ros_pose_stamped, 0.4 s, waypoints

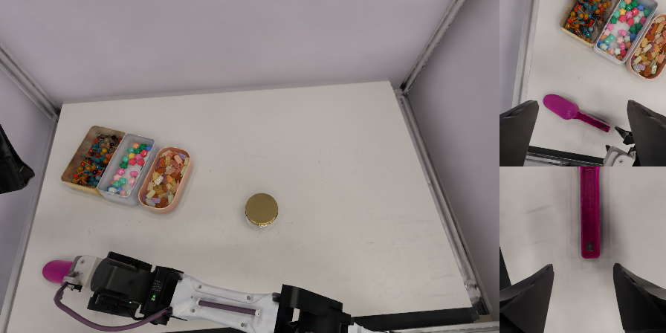R 181 277 62, 19 71 -68, 97 -26 0, 59. L 330 394 357, 68 12 -72, 18 -98 0, 90. Camera 71 -19 826, 46 -2 -89, -8 -100 -2
right_pose: {position: {x: 0.1806, y: 0.2768, z: 0.0619}, orientation: {x: -0.727, y: -0.556, z: -0.319, w: 0.245}}
right_gripper: {position: 0.0591}
left_pose: {position: {x: 0.3302, y: 0.3939, z: 0.3573}, orientation: {x: -0.923, y: -0.083, z: -0.374, w: 0.034}}
left_gripper: {position: 0.0896}

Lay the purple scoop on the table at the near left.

right_pose: {position: {x: 0.1832, y: 0.2723, z: 0.1113}, orientation: {x: -0.709, y: -0.543, z: -0.359, w: 0.273}}
right_gripper: {position: 0.0598}
left_pose: {position: {x: 0.3304, y: 0.3940, z: 0.3575}, orientation: {x: -0.923, y: -0.083, z: -0.374, w: 0.034}}
